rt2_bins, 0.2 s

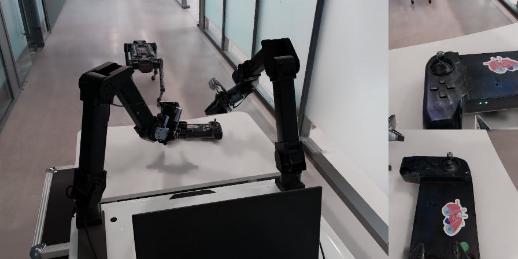R 399 -152 92, 9 84 -53, 98 -16 -9, 22. L 344 10 68, 88 -23 -42, -26 -96 -2, 57. Camera -804 206 722, 84 -21 -49, -24 -97 0

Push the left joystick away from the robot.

0 130 136 126 128 128 128 191 129 126 127 127 128 130 90
